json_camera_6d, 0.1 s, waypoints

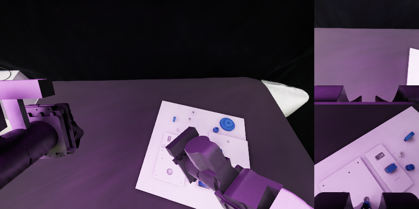R 92 210 462, -38 6 92, 77 -54 35, 10. L -205 74 328, -4 -26 96, 100 -4 3, 25. Camera 547, 0 -54 -84
{"right": {"position": [0.092, 0.210, 0.462], "rotation": [-0.516, -0.843, -0.156, 0.770, -0.535, 0.347], "gripper": 0.010}, "left": {"position": [-0.205, 0.074, 0.328], "rotation": [-0.033, -0.965, -0.261, 0.999, -0.042, 0.030], "gripper": 0.025}}

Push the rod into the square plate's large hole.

{"right": {"position": [0.091, 0.211, 0.464], "rotation": [-0.514, -0.843, -0.161, 0.770, -0.535, 0.347], "gripper": 0.000}, "left": {"position": [-0.205, 0.074, 0.328], "rotation": [-0.032, -0.963, -0.266, 0.999, -0.043, 0.034], "gripper": 0.025}}
